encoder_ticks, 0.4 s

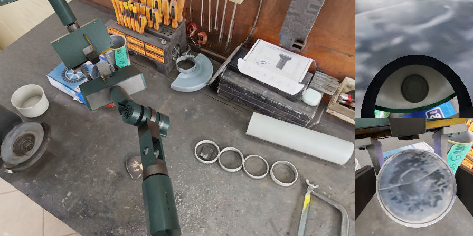R joints -49 108 45 -39 57 24 -47, 578 224 197, 45 77 -45, 87 -49 2, 71. L joints -136 -80 127 -52 -67 85 94, 592 249 153, -13 -55 -82, -93 35 -8, 66. Camera 214 -255 813, 47 30 -83, 53 -84 0
1488,3281,2557,1601,2698,2322,1519,71,496,1139,3494,1461,1287,3012,3114,66

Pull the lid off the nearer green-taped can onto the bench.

1463,3166,2509,1360,2568,2415,1740,63,496,1139,3494,1461,1287,3012,3114,59
